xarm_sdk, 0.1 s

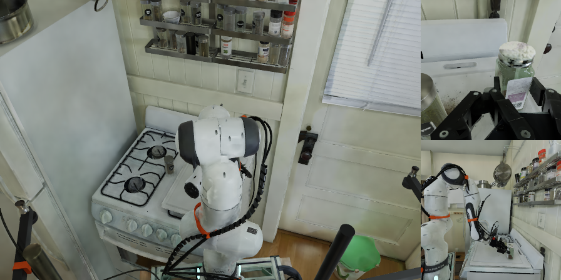R 482 -108 131, 75 -55 -36, -58 -81 3, 43. Camera -558 76 1236, 73 -6 -68, -8 -100 0
arm.set_servo_cartesian([481.9, -107.7, 130.9, 175.3, -68.5, -31.3])
arm.set_gripper_position(426)

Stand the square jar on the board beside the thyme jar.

arm.set_servo_cartesian([484.2, -102.4, 126.6, 179.9, -70.4, -34.5])
arm.set_gripper_position(38)
